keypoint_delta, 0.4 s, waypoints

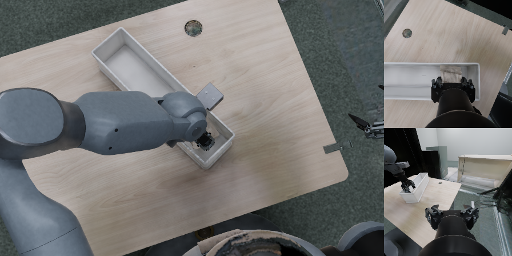R 396 1057 320, -55 57 61, 74 0 67, 101. L 11 1177 269, 11 99 11, 71 0 -70, 70. Camera 1212, 0 97 23, 100 0 0

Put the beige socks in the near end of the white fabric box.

L497505498511499485487500508
